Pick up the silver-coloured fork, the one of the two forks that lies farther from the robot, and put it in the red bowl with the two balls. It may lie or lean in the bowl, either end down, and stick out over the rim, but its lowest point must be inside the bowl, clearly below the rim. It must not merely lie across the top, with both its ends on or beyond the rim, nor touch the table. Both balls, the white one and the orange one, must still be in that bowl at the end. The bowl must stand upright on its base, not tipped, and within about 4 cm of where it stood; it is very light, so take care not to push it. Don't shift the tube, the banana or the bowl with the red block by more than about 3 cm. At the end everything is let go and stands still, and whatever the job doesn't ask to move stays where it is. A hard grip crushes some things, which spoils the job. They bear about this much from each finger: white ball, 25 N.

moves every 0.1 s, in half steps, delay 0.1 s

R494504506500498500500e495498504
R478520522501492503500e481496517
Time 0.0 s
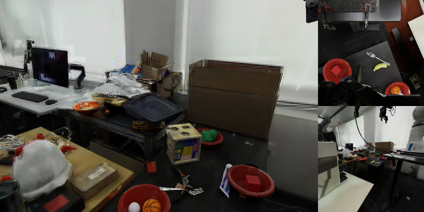C521 R578501351510596474422491438088e662427293

R456542546503484506500e460494539
R427572576507472508500e432492563
R405604603508462509500e406494589
R386636624508450509500e379502613
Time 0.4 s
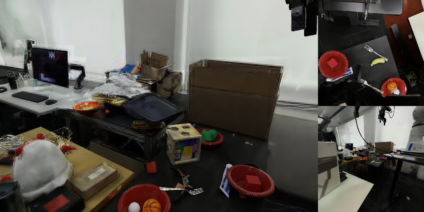C521 R572507357508597476427489432088e658427297

R372664637510442510500e357516631
R362690643510434510500e342534643
R399642606508450507500e378532610
R399658602510446506500e375550608
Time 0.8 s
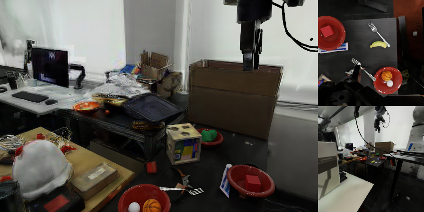C521 R556530373507598483448489415088e641428312

R396676602513440510500e373566607
R390706601514430512500e364588611
R394736590515424511500e357608615
R423678567510444506500e392590586
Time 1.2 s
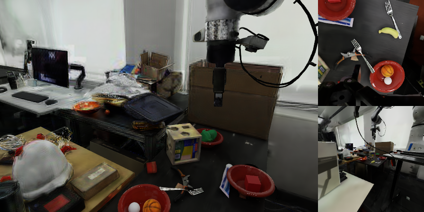C521 R542557385505599490476492403088e624436327

R431678557510446506500e400598579
R438670550509444508500e412602567
R441672543511442509500e415606560
R452668533511446509500e424606554
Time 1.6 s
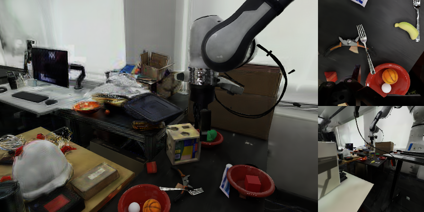C521 R534586391503600495503495400088e610450339

R460644526509454508500e437596543
R469600522509466505500e455572527
R477550524507478504500e473542515
R482514524508488502500
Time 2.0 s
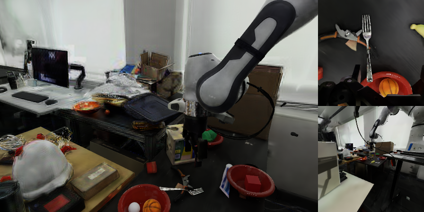C521 R530607392501600497523497403088e601462345

R484494523506492501500
R488490521506494501500
R492492518504494500500
R496496516504496500500
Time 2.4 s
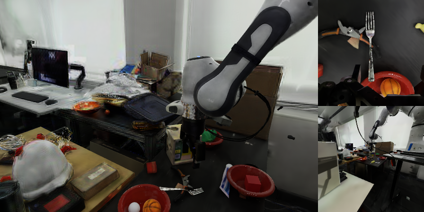C521 R528608393500600498526498403088e600464346

R498496512
R498498508
hold
hold
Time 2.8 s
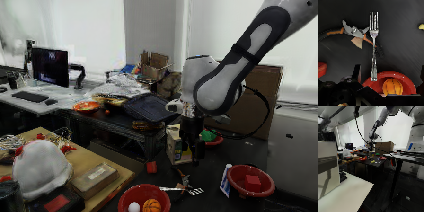C521 R528608395500600500527500404088e600464345

hold
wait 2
R491530504499500502461
R482560508499500506461
R475578511498500508463
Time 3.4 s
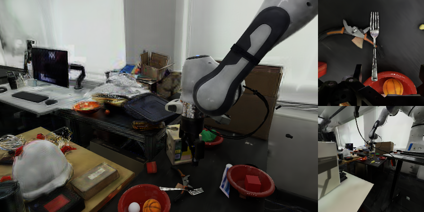C521 R528609395500600500527500404080e599465346

R474596510497500510460
R474602510496500511467
R471604511494502515477
R473576508493502512486
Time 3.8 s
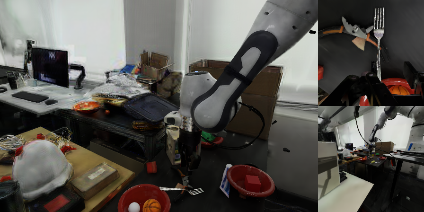C521 R526621396498600500529501404040e596474349

R476570505493504512500
R477560503494504510500
R478556502495504509500
R480552498493504508500
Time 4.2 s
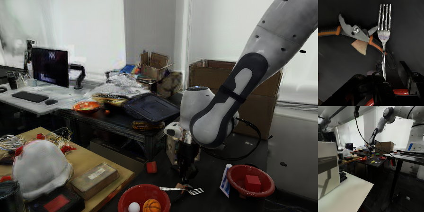C521 R525632397495600500529501404031e594483353

R480540498493504508500
R483534497494504506500
R485526498494504506500
R485522498494504506500
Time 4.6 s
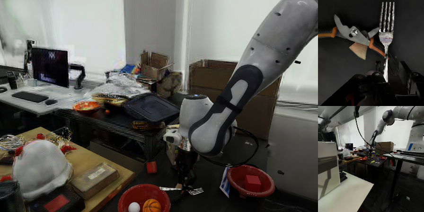C521 R524639397494600499529501404031e593489354

R486522497496504507500
R486520497496504507500
R489522496494504506500
R489520496494504506500
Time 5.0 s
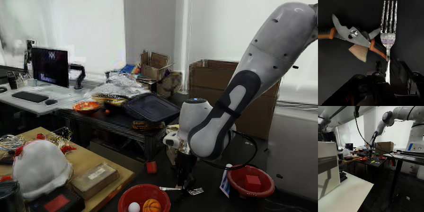C521 R524642397494600499529501404031e592492354

R488514498494504506500
R488508498494504506500
R488502498494504506500
R489500496494504506500
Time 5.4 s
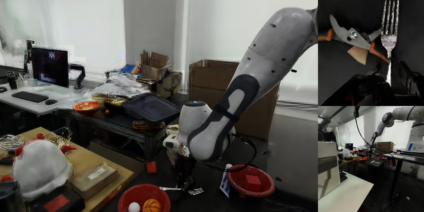C521 R524644398494600499529501404031e592494355

R490498494494504506500
R490498494494504506500
R491500495495504504500
R495500497
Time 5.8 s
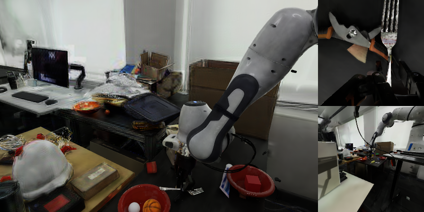C521 R523644397493600498528500404031e593494355

hold
hold
hold
hold
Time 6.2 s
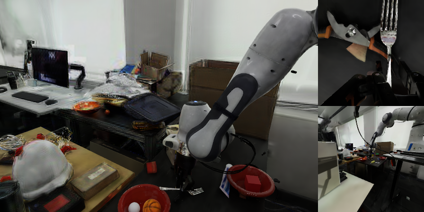C521 R522644397492600497527499404031e593495356

hold
hold
R502500501500500500468
R502500501500500500468
R502500501500500500472
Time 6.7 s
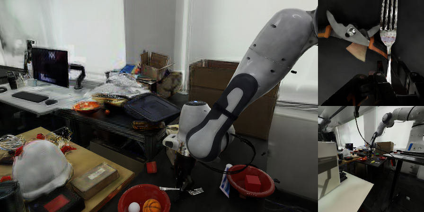C521 R522644397491600497527499404023e593495356

R502500501500500500482
R502500501500500500492
R502500501500500500493
R502500501500500500494
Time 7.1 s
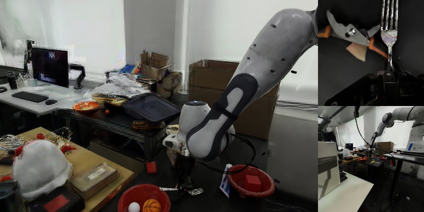C521 R522644397491600497527499404006e593494356

R502500501500500500494
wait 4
R498482499
R499464497
R497426496
R498390495
R495358481
R493338468
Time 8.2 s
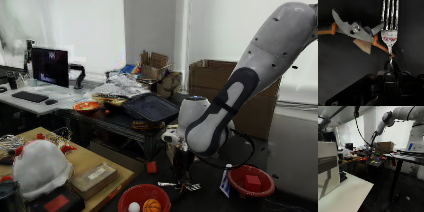C521 R520638399489599499527502404005e594490355

R503372467497500494494
R516412468498500492494
R526456471496502491494
R528484475496504491494
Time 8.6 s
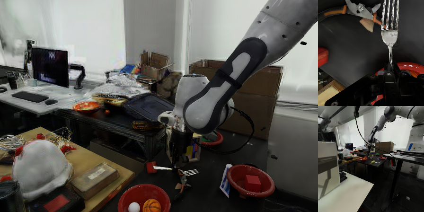C521 R516621398488599499529502404005e596479352

R525494480496504491494
R521492484497504494494
R516488488498504495494
R511486492
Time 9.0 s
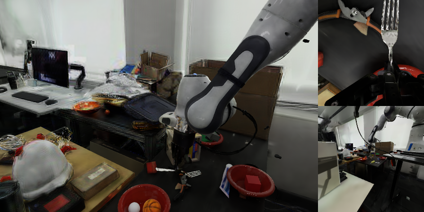C521 R518621395490599497529500404005e596477352

R506488497
R504492500
hold
R501504503
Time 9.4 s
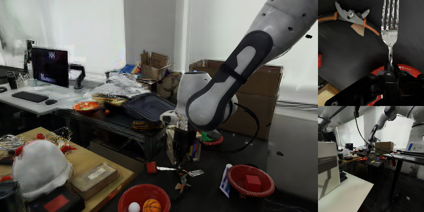C521 R519619394491600497527499404005e597475351

R500506504
R498506503
R496504503
R496504503
R496504503
R496504503
R496504503
R496504503
R496504503
R496504503
R496504503
R496504503
R495502504
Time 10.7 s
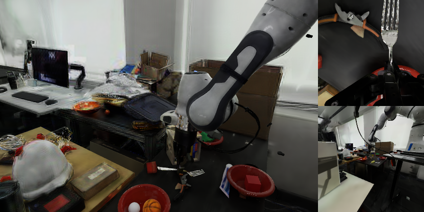C521 R520619394492600497527499404005e597475351

R495502504
R495500504
hold
hold
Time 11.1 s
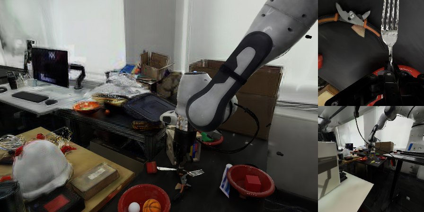C521 R519619395491600497527500404005e596475351

hold
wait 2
R471496490498502503494
R443492484499502506494
R434492479498504508494
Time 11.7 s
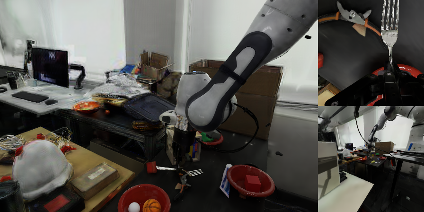C521 R518619395491600498528500404005e596476351

R419492473497504510494
R413494471494506510494
R407494473493508512494
R403494473492508514494
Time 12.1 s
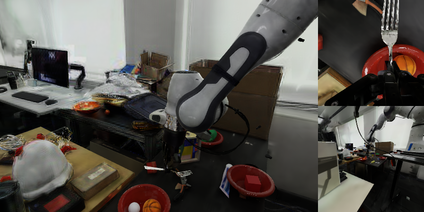C521 R507617392486599498527502404005e593478349

R400496474491510516494
R401498472488510516494
R403504473489510515494
R408508476490508513494
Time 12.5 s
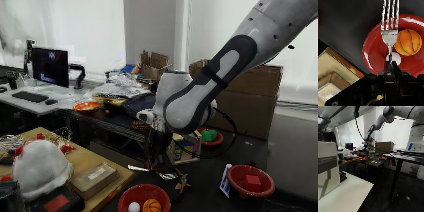C521 R493616388479598497524502403005e590483348

R416512478491508511494
R427512479492506509494
R447510484492506507494
R463514488493504505494
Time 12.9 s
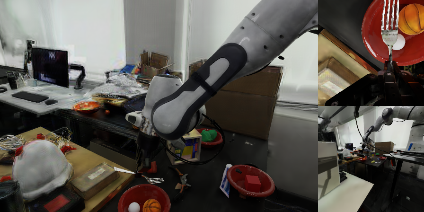C521 R483618385474597497522503403005e587490347

R474518490492504502494
R481520489492504502494
R484520488492504502494
R485518487492504502494
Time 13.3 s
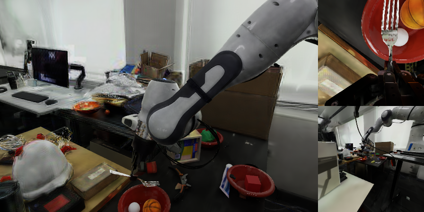C521 R479620385473596497522503402005e586494346

R483516486493504501494
R482514487493504501494
R484512488493502501494
R487508490493502501494
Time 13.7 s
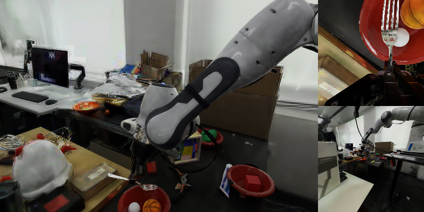C521 R478623384472596496522503402005e585497346

R492504491493502501494
R493500492493502501494
R496496491493502501494
R496494491493502501494
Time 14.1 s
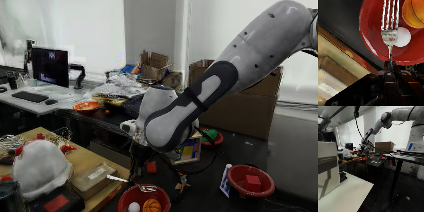C521 R477625384472596497521503402005e585499346

R496494491493502501494
R496496491494502499494
R497496494
R500498496
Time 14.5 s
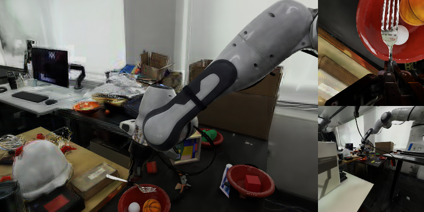C521 R477624383472596495520500402005e585499346

hold
hold
hold
R500516500
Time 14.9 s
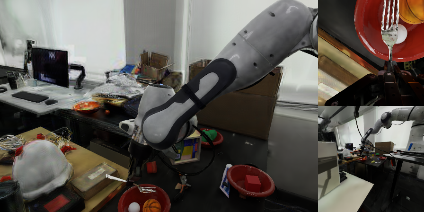C521 R477624383472596494519499402005e585499346

R500528500
R498540499
R495546497
R492546498
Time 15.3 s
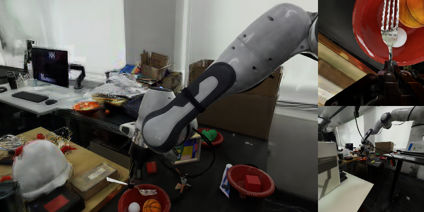C521 R477627382473596493520499402005e584502346

R490542501
R489534503
R490526506
R492516507503500504516
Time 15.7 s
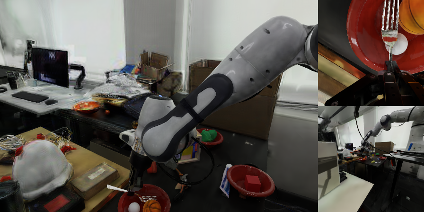C521 R477633381473596493520498402005e584507345

R493508508503500504516
R494502506503500502516
R496498507503500502506
R497496505
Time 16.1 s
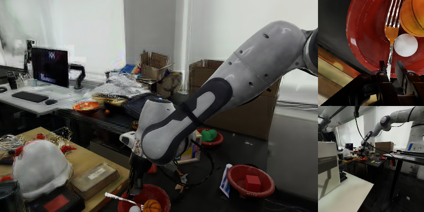C521 R477635381473596493520498402021e584508345

R498492503
R500476504
R503458504
R515430506503500502512
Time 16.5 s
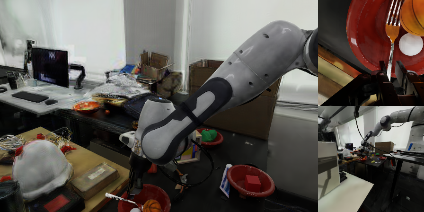C521 R477634381473596493521498402021e584508345

R528406507502500501512
R552388506502500501525
R573378509502500501516
R592378508500500500525
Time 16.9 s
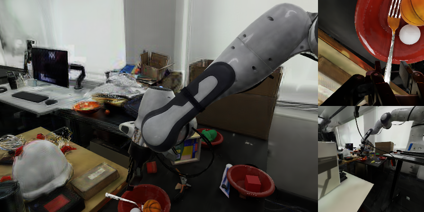C521 R477624383472596494521500402039e585499346

R604380503500500500516
R587412496500500500507
R566444489
R546472484
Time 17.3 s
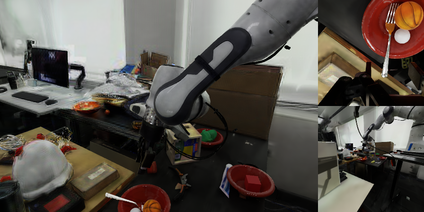C521 R486609386472596493521499402059e591483349

R529488484
R519494487
R516492493
R515490494
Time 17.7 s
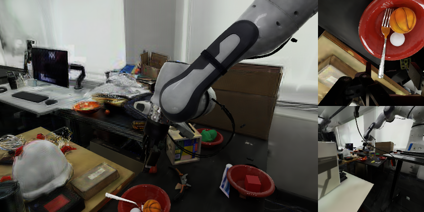C521 R489608385472596493521499402059e593478348

R514492496
R511496497
R505500498
hold
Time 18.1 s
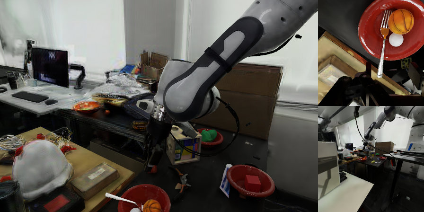C521 R491606385471596494521500402059e594476348

R498504499
R496504500
R495502502
R495502502
R496502503
R496502503
R496502503
R496502503
R496502503
R496502503
R496502503
R496502503
R496504503
R497504501
R497504501
R497504501
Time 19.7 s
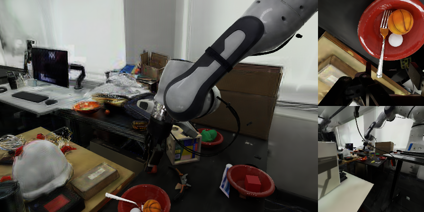C521 R491606384471596494521500402059e594476348

hold
hold
hold
hold
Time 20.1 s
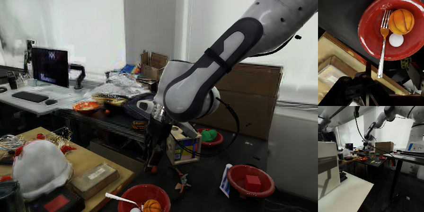C521 R491607385471596494520500402059e594477349

hold
hold
hold
hold
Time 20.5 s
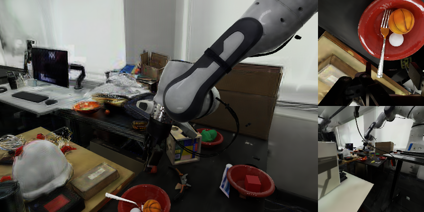C521 R490607384471596494521500402059e594477349

hold
hold
hold
hold
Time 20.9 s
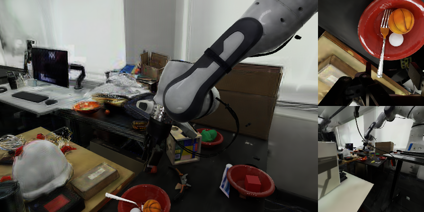C521 R490607384471596494521500402059e594477349

hold
hold
hold
hold
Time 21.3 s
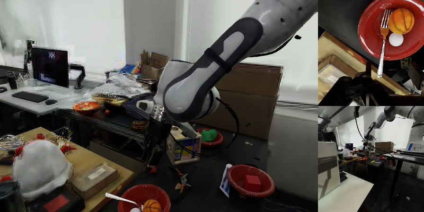C521 R490607384471596494521500402059e594477349

done
